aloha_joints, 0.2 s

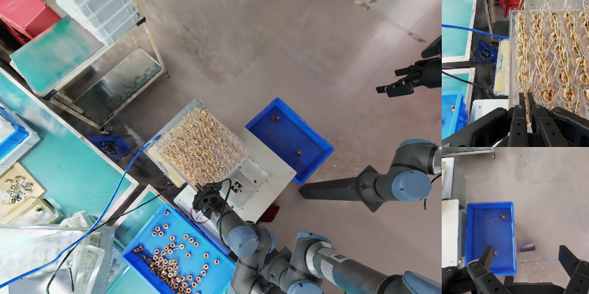R joints -71 -55 -112 -77 81 15, 376 -348 438, 45 -1 -89, 1 -100 2, 88. L joints -60 -85 -140 -3 72 15, 523 339 221, 70 4 -71, 10 -99 4, 6. Camera 449 301 1020, 17 -16 -97, -64 -77 1
[-1.053, -1.479, -2.450, -0.057, 1.253, 0.263, 0.06, -1.246, -0.957, -1.960, -1.351, 1.414, 0.259, 1.00]

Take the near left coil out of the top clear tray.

[-1.058, -1.380, -2.423, -0.192, 1.278, 0.238, 0.00, -1.246, -0.957, -1.960, -1.351, 1.414, 0.259, 1.00]
